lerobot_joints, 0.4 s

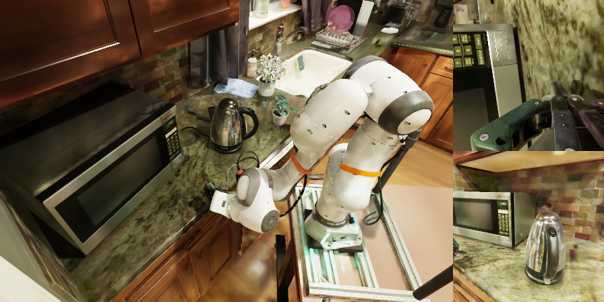R joints -7 -10 25 -156 -98 132 55, 481 -5 57, 65 -61 -46, -33 31 -89, 0. Camera 344 591 843, 6 -72 -69, -100 -9 0
{"j1.pos": -6.7, "j2.pos": -10.1, "j3.pos": 24.7, "j4.pos": -156.2, "j5.pos": -97.9, "j6.pos": 132.1, "j7.pos": 55.1, "grip.pos": 0}

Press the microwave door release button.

{"j1.pos": -12.2, "j2.pos": -5.5, "j3.pos": 19.4, "j4.pos": -151.0, "j5.pos": -108.9, "j6.pos": 135.3, "j7.pos": 55.5, "grip.pos": 0}
